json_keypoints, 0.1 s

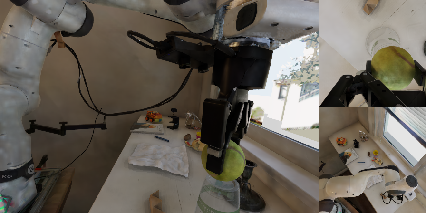R 475 -398 145, -2 1 -100, 86 51 -2, 63. Camera 303 -588 253, 30 94 -14, 95 -29 9
{"arm": {"points": [478.0, -399.3, 264.9, 439.3, -419.6, 145.6, 511.1, -377.2, 144.2]}}

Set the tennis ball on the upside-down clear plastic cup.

{"arm": {"points": [476.6, -398.2, 260.3, 458.2, -409.8, 140.3, 495.4, -387.6, 140.3]}}
